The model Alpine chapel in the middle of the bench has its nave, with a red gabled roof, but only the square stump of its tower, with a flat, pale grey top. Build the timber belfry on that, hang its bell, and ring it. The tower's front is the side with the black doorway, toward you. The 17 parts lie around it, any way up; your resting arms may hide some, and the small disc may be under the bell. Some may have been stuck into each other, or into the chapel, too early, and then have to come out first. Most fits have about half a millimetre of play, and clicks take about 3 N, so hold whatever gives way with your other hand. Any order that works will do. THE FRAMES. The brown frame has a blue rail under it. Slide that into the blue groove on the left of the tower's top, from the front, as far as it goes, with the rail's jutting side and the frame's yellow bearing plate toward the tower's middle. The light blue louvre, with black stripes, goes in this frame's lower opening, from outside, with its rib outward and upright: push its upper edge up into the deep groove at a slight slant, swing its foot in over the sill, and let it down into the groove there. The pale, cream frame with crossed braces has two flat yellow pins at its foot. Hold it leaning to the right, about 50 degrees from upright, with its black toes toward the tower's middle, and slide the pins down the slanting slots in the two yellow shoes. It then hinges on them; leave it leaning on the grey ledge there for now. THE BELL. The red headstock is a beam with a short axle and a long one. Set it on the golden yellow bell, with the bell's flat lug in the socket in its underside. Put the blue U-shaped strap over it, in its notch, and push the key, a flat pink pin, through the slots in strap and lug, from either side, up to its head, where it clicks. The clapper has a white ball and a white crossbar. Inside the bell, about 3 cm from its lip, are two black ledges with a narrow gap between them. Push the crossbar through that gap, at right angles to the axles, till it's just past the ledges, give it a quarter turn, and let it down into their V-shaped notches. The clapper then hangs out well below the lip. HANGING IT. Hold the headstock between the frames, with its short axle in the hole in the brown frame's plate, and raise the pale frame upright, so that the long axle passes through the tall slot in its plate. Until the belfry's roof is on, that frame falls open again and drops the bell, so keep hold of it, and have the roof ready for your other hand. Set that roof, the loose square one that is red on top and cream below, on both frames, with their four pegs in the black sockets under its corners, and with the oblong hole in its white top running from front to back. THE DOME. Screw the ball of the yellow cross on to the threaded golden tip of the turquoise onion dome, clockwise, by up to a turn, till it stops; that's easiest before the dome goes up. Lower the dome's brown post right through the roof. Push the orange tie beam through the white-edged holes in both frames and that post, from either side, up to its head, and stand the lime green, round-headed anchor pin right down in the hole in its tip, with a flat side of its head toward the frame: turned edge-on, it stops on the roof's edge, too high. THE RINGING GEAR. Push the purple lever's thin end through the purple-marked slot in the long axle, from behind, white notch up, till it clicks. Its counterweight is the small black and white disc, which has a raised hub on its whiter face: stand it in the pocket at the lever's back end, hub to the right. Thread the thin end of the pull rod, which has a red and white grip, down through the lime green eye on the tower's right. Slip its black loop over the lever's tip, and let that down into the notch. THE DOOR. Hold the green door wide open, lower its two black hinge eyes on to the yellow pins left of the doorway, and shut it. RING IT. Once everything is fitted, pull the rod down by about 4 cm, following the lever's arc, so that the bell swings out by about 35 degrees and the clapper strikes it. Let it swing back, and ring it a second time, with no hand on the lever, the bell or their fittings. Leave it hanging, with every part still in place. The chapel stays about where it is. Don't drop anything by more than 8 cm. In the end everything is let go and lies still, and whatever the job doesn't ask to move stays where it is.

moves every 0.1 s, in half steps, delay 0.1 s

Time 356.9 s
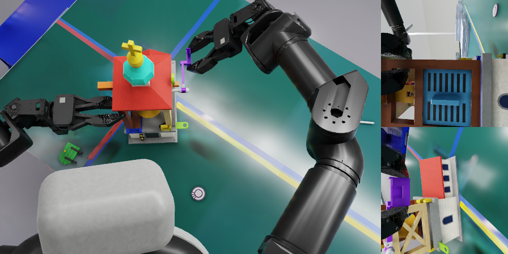C572 R495732370429570491502489401050e561659296 L456720330600500502498500600016e355666286

R499500486
R500500488
R499502486
R499502484
R498504480
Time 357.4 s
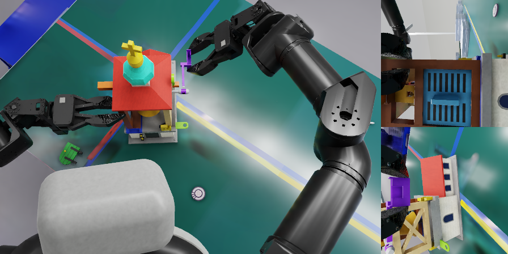C572 R495731368429570492501490401050e564658294 L456720330600500502498500600016e355666286

R498506482
R498506480
R497506476
R498506472496496499490
R498506478
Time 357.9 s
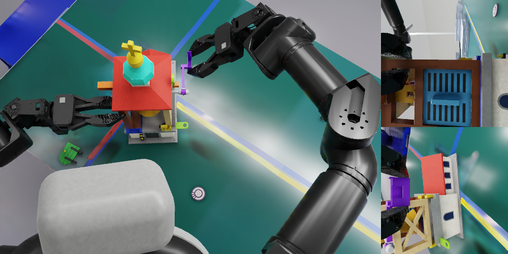C572 R495730366429570493501490400050e567657293 L456720330600500502498500600016e355666286

R498506478
R497506476
R496504472
R493504475
R500500500500500500490
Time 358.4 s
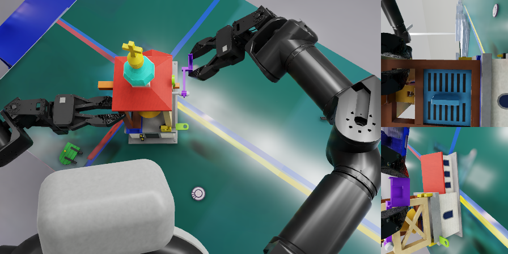C572 R496730365429570494500490400050e569656292 L457720330600500502498500600016e355666286

R500500500
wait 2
R499500496
R501498494502502498490
R503496493503504495490
R502496489
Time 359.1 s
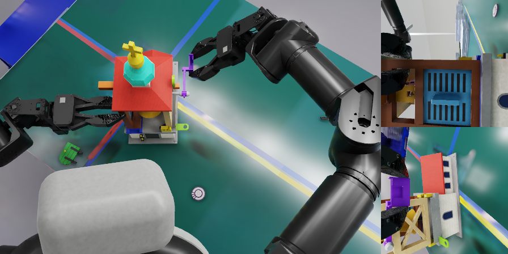C572 R497730365430572497497492400050e570655290 L457720330600500502498500600016e355666286

R499498484
R496500480
R496500482
R496500482
R496500482
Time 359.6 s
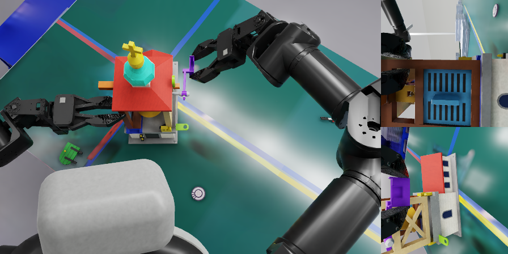C572 R497729363431572497497493400050e573654289 L457720330600500502498500600016e355666286

R496500480
R497500484
R496502482
R496502482
R496502478
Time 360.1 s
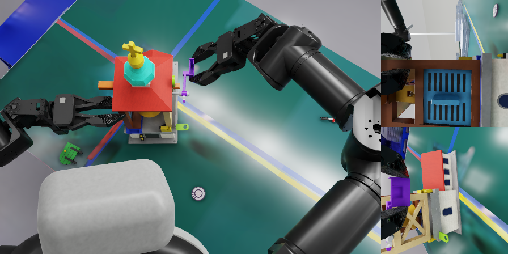C572 R497729360431572497497493400050e574653287 L457720330600500502498500600016e355666286

R496502482
R496502482
R496502480
R496502478
R496502482
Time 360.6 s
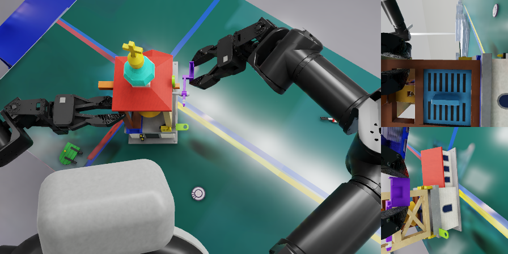C572 R497729358431572497497493400050e576653286 L457720330600500502498500600016e355666286

R496502482
R496502480
R496502478
R496502482
R496502482
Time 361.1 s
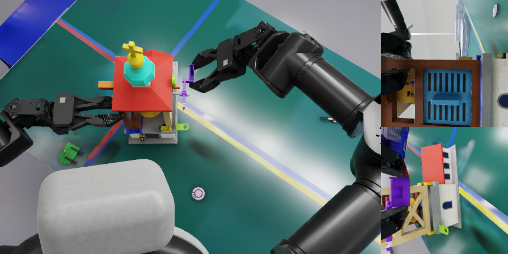C572 R497729356431572497497493400050e578652284 L457720330600500502498500600016e355666286

R496502480
R496502478
R496502482
R496502482
R496502480
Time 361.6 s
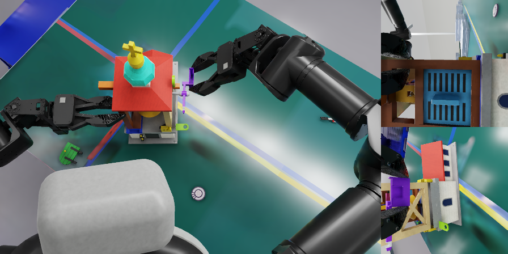C572 R497729353431572497497493400050e579652283 L457720330600500502498500600016e355666286

R498502478
R496502482
R496502482
R496502480
R498502478
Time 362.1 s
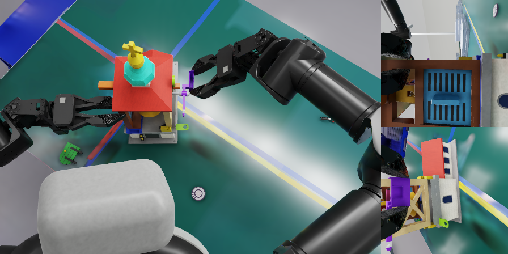C572 R497728351430572497497493400050e581652281 L457720330600500502498500600016e355666286

R496502482
R497502484
R497502486498496500490
R496502489
R496504489
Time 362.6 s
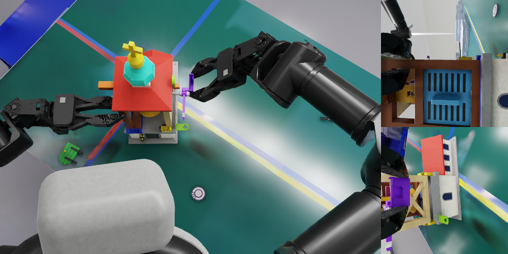C572 R497728349430572497497493400050e581652281 L457720330600500502498500600016e355666286

R498504488
R498504488
R496504489
R496504489
R498504488
R498502488
R498504488496498501522
R496504489496498501522
R496502491498498500520
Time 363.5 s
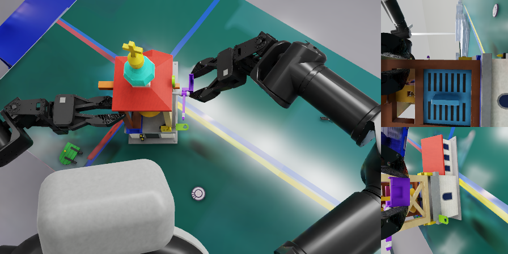C572 R497729348430572495498492400062e581652281 L457720330600500502498500600016e355666286

R498500498500500500509
hold
hold
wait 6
L500500500500498500522
L500500500500498500522
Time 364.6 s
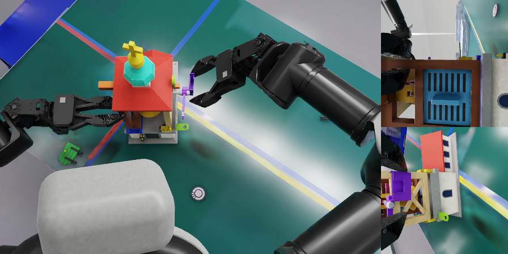C572 R496729348430572495498491400071e581652281 L457720330600500502498500600017e355666286

L500500500500500500519
L500500492500504500508
L501500494
L503500495
L503500495
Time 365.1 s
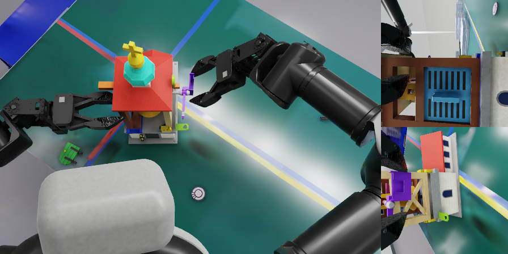C572 R496729348430572495498492400071e582651280 L456720331600500503497500600037e354665285

hold
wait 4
R516484501 L471502500498498502500
R533468503 L440502498497496505500
R556464503 L437512500491490514534
R565472499 L455520499486486521534
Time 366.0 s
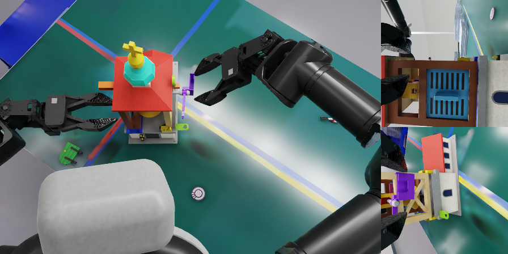C572 R504723348430571495499491400071e584650277 L448722330600508506494504600052e350662280

R557482499 L473510497489488516527
R556492497 L474510495491488516511
R564498493 L473516495487488519500
R568502494 L473514495489488516500
R568502492 L475514497489486516500
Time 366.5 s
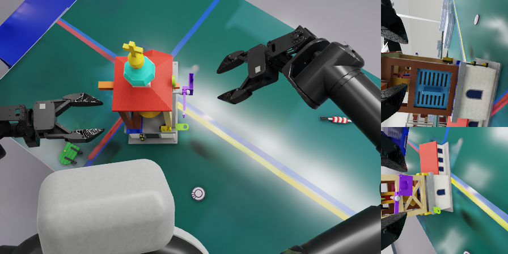C572 R519721347430571495498492400071e589649271 L442727328596525514482513598071e342656268

R569502490 L474518495487486519500
R568504492 L476514495489488518500
R567504491 L479512496489488518500
R571504490 L476516495489486518500
R567506491 L479512498491488516500
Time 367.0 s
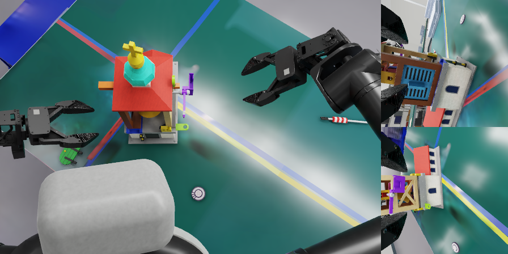C572 R534721345430571495499492400071e591650266 L436732326588542520470519594071e338654258

R565506491 L479512496491488516500
R569504490 L477514496489488518500
R567506491 L479512496489488516500
R538506494 L477514498488486521500
R511504496 L472524493485484526500
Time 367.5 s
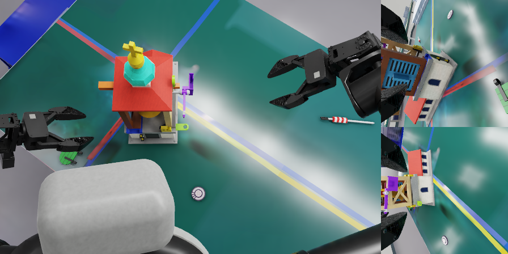C572 R549721343430571496498492400071e593651263 L430738324577560523456523587071e337655251

R501502496 L470524494485484526500
R499502496 L470524492485482527500
L470526492485482527500
L474524491483486528500
L470528492483486528500
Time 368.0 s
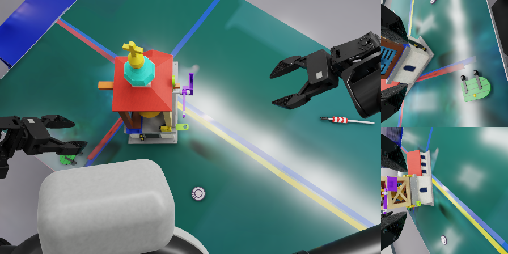C572 R549721343430572496498492400071e593651263 L422746321555580522437522575071e337653253

L470528494483484528500
L466532493483482528500
L466530493484484530500
L465532491484484530500
Re497490505 L467534490481484528500
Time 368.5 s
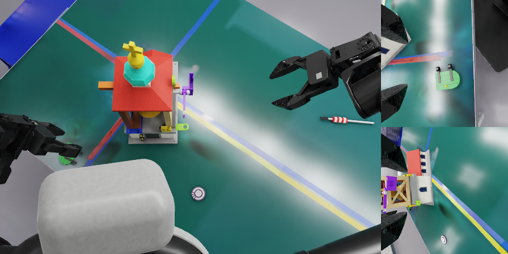C572 R548721343430572495498492400071e593650263 L414754319529594516422514561071e341649267

Re497488507 L465536489481484528500
R501500504 L467534490483486528500
R501498506 L478524492487492519500
L485522497492494512500
L487522496494492509500
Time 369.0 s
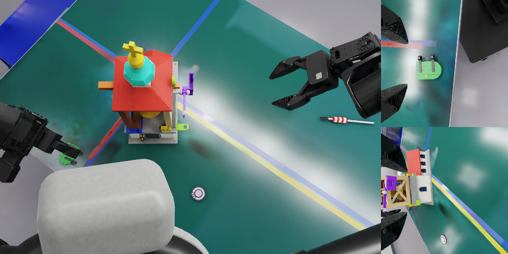C572 R549722343430572495498491400071e593649264 L407761317509599506414505551071e348646280

L489522494494494509500
L489518496493496507500
L491516496495496507500
L491514498497496507500
L493514495497496505500
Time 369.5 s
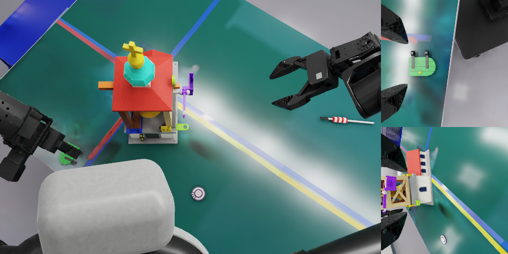C572 R549722343430572495498491400071e593649264 L406764316503600502412502548071e351646284

L491514498495496505500
L491512498495496505500e513496516
L494508499
L496502501
hold
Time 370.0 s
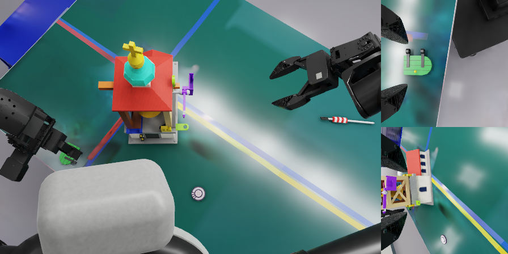C572 R549722343430572495498491400071e593649264 L405766315501600500411501546071e353646287

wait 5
L498518500
L498532500
L497536495
L499522494
L499518496
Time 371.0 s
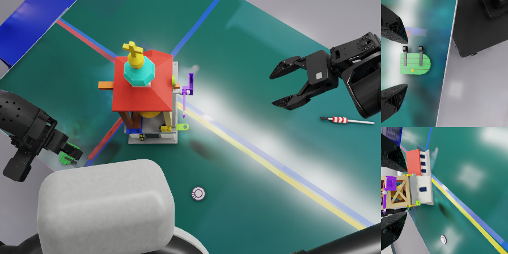C572 R549722343430572495498491400071e593649264 L404771316500600500411500546071e354648288

L502518498
L499518496
L499514496
L500514498
L502514498
